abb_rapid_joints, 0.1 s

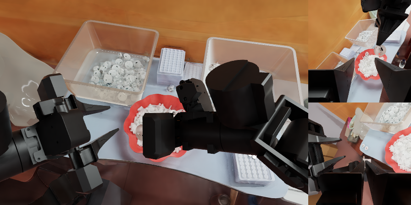R joints 63 92 90 -34 -19 44, 159 126 287, 5 83 -55, 51 -50 -70, 0. L joints -31 32 64 -61 5 30, 146 204 311, 70 -53 -47, -71 -58 -40, 40. Camera 27 82 636, 48 13 -87, 26 -97 -1
T_ROB_R: MoveAbsJ [63.1,91.6,89.9,-34.0,-19.5,43.9], vmax, fine, tool0;
T_ROB_R: g_MoveTo 0.4;
T_ROB_L: MoveAbsJ [-31.1,31.8,64.3,-61.0,5.3,29.9], vmax, fine, tool0;
T_ROB_L: g_MoveTo 39.8;

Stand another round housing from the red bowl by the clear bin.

T_ROB_R: g_MoveTo 0.0;
T_ROB_L: MoveAbsJ [-31.1,31.8,64.3,-61.0,5.4,29.9], vmax, fine, tool0;
T_ROB_L: g_MoveTo 40.7;
